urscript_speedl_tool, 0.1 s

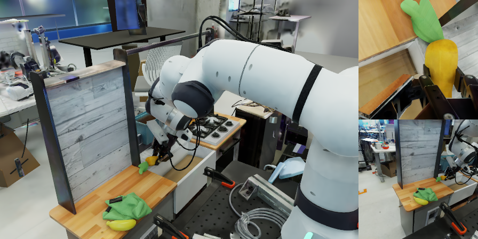R -109 707 1039, -47 89 -2, -49 -24 84, 31. Camera 724, 0 44 90, 100 0 0

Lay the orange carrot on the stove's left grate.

speedl(in_tool([-0.008, -0.025, -0.085, 0.00, 0.00, 0.00]), a=5)
rq_move(255)
